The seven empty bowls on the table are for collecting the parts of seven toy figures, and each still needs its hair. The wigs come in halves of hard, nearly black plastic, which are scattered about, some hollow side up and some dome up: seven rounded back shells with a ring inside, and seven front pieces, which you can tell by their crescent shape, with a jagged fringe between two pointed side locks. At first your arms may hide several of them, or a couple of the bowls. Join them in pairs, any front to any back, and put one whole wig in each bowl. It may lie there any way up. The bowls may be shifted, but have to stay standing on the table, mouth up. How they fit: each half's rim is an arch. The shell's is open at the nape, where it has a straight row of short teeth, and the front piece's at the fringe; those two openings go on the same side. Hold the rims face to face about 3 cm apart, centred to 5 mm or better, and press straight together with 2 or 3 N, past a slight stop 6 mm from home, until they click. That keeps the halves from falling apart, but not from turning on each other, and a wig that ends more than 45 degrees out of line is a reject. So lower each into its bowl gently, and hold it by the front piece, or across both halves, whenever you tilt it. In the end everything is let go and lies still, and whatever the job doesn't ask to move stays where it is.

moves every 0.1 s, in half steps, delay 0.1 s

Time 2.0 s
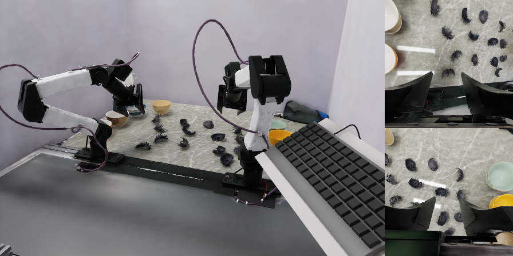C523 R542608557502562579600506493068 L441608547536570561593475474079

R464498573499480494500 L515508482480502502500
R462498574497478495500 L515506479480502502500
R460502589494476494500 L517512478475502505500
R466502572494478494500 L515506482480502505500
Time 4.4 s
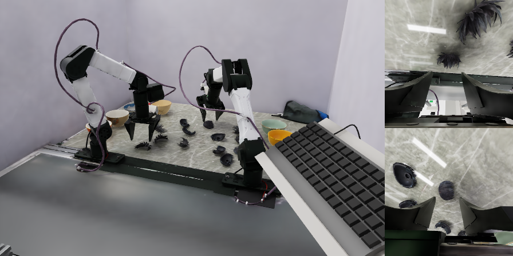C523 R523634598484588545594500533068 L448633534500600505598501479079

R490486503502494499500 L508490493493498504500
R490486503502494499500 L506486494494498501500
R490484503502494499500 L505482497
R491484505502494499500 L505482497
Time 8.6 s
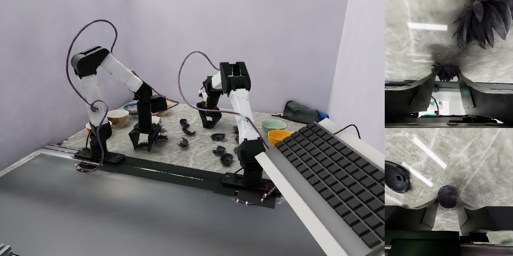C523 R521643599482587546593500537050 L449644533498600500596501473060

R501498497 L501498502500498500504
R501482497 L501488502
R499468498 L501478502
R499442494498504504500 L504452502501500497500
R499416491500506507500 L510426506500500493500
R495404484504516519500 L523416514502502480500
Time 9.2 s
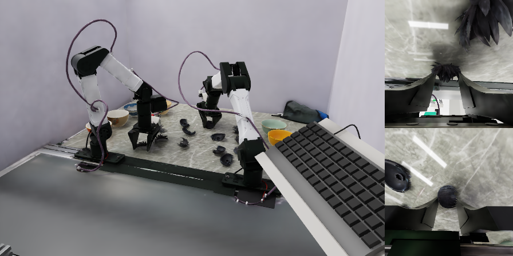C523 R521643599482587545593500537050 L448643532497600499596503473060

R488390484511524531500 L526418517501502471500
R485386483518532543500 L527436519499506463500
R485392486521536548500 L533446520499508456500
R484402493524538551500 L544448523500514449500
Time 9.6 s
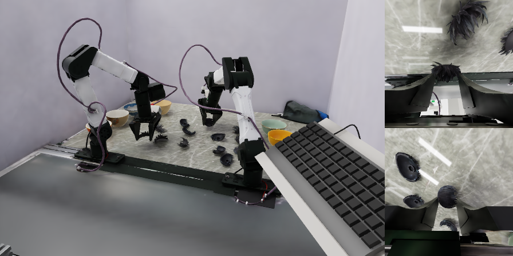C523 R521635591477587543595511528050 L451632535509600501596492473060

R481410500523538554500 L554448528503516442500
R478408502523536554500 L561448531508518439500
R477402504522534557500 L564448534511520437500
R477398504522532557500 L566450533514522438500
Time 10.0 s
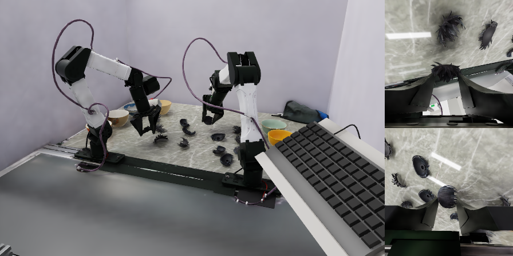C523 R520630584469581550595530511050 L456627539530595500591471471060

R477396504523530558500 L564452534516524437500
R478396502520528558500 L562454533517524439500
R478398499520526558500 L561456531519524438500
R478398499518524557500 L561452531523526437500
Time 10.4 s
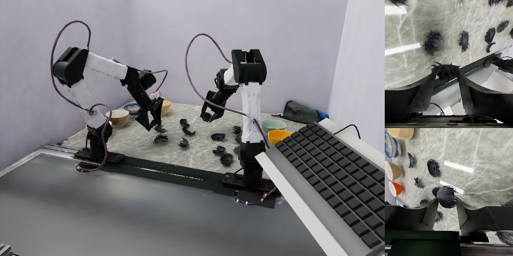C523 R518624580460571557586550498050 L463622543552585501580452464060

R480398498518522557500 L562448530526528438500
R480396498516520558500 L562444533530528438500
R481396495516518558500 L562442533532528437500
R481398492513516557500 L560444534535530437500
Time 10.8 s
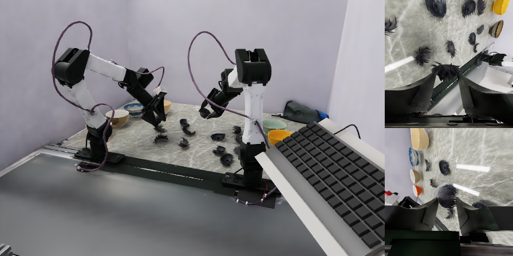C523 R516617575451561563572569489050 L469618547571571502563438454060

R482398490513514557500 L558442535536530439500
R482398490512512556500 L558442535540530441500
R483398487512510556500 L557444533541530443500
R483408487511508554500 L555450534542532445500
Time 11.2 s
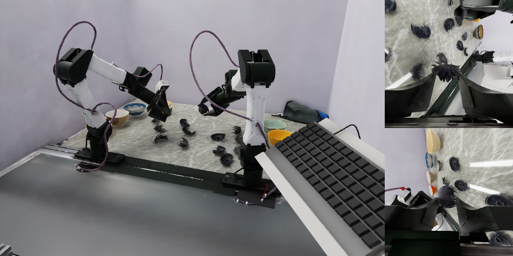C523 R515611571445551566555582483050 L475614552584555502546432442060

R484418484511506554500 L557452536544532446500
R485434483508504553500 L555458537547532446500
R487444482508502553500 L554460535552530446500
R487448482509500550500 L551458530554530447500
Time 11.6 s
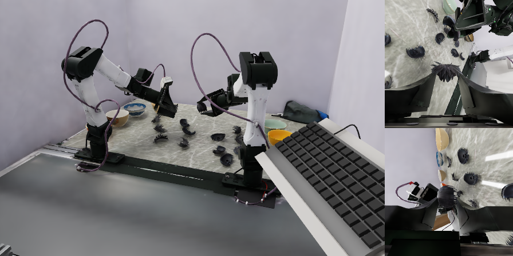C523 R513608565437538567531592477050 L484611557594535497523434428060

R488448484510500548500 L548458525555528448500
R490446494514498538500 L535458516547524458500
R492450498513498534500 L531460505548524460500
R493458500511498531500 L526462496546524463500
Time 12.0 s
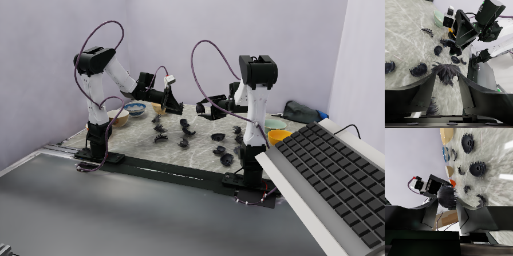C523 R511607560431527567512596474050 L491610562598519493505444417060

R496468498509498527500 L525468492545522466500
R497474499508498521500 L521474488542520468500
R499470505509498515500 L520476483541520471500
R500468507510498513500 L520478483541520471500
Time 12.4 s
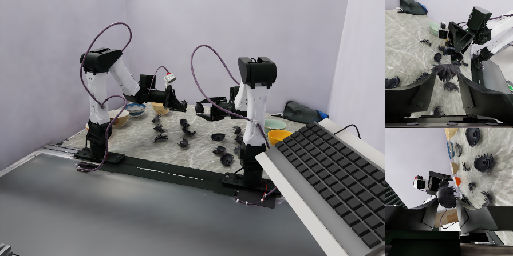C523 R510607558428520567502596473050 L494608563599509488493456410060

R501472509511498510500 L515480486535516477500
R501478509509500507500 L511480487532514479500
R502482511508500505500 L507478489529512483500
R503482512508500505500 L506480490524510486500
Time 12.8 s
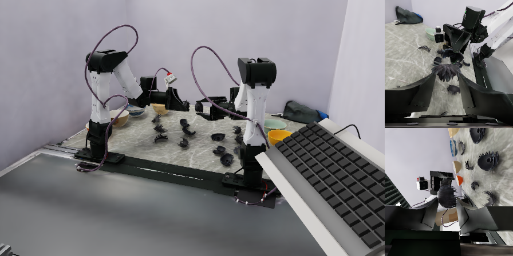C523 R510605558427517566499597474050 L496607562599502484485467407060

R503482512509500504500 L504486491519508489500
R503482512508500502500 L502488492515506491500
R503482510508502502500 L503488493514506492500
R502482508505500501500 L502490492512506493500
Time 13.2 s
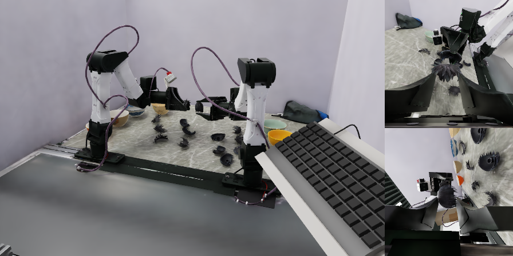C523 R510605558427516566498597475050 L497606562598501482483472406060

R502484508 L501492495510504494500
R501488506 L501494495507504496500
R500490507
R499492505
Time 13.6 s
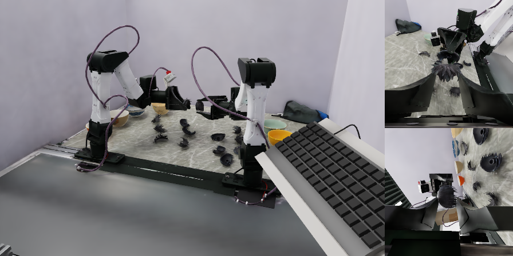C523 R510604559427514567498597476050 L497605561598499480480477405060

R499496503
hold
hold
hold
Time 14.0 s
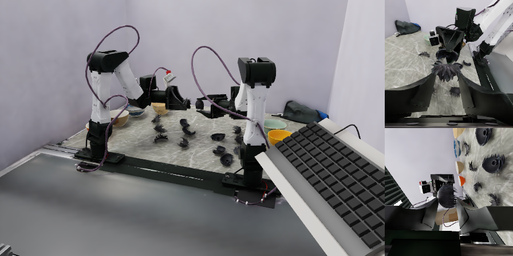C523 R510603559427514567497597477050 L497604561598498479479478405060

hold
R497502499 L503502501
R495502499 L504500500497498499500
R489502502 L509498499
R486502504 L512494500497496499500
R486502504 L513492502
R481504504 L514490503
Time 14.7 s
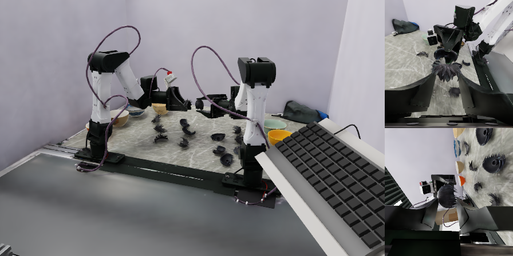C523 R510603559427513567498597477050 L498605559597499478478477405060

R482506506 L516490507499494498500
R482506509 L520490509499494498500
R482508509 L522490510499494498500
R482508509 L523490512499494498500
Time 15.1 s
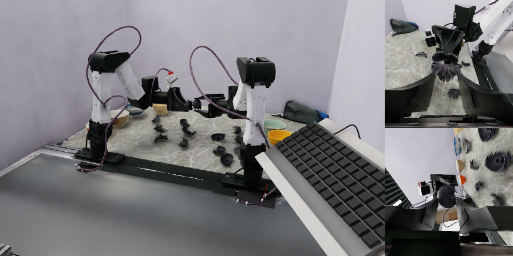C523 R508602559426513566498597477050 L499605558597499477478477405060

R484502508 L521488508
R486496508 L517488506
R491494508 L513488506
R491492508 L513488506
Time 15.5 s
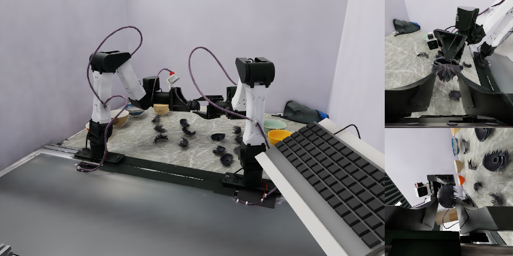C523 R506604559426516566498597475050 L501605559598499480480477405060

R495494508505504501500 L509488507
R498494508505504501500 L507488508
R499494505 L504488507
R499496503 L500490504
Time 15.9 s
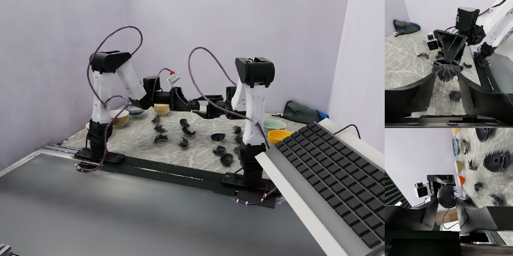C523 R506604560427515567498597476050 L502605559598498480480477405060

R498496501 L500492504
L502492503
R498496501 L500492504
L500492504
L502492503
L501494502
L501496502
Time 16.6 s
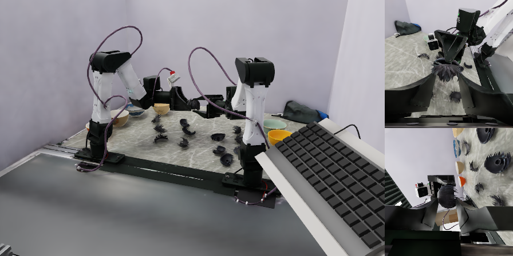C523 R506603561428514568497597477050 L502605560598498481481477405060

R496502498
R496502498
R496504498
R498504497
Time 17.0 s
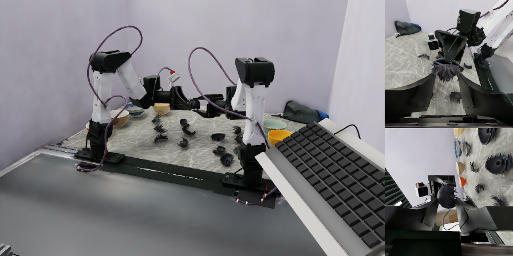C523 R506603561428513568497597478049 L502604560598498481481477405060

R498504497
R498502497
R498502497
R498502497499498498520
R499502498499498498520
R500502500499500498516
R509502504
